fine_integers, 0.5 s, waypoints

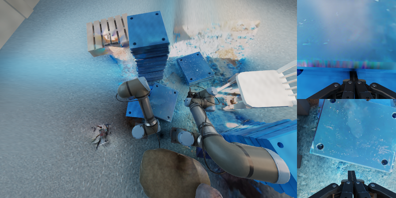R 377 -251 386, -2 37 -93, 100 4 0, 1. L 494 192 109, -7 -39 -92, -98 18 0, 0. Camera 75 74 1317, 29 9 -95, 12 -99 -6
37734,-25085,38641,-19700,-20465,-3795,63,49351,19236,10939,17979,-21498,3748,21

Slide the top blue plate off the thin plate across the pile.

37730,-25086,38638,-19701,-20455,-3777,1,49365,17886,10839,17767,-21651,3703,30
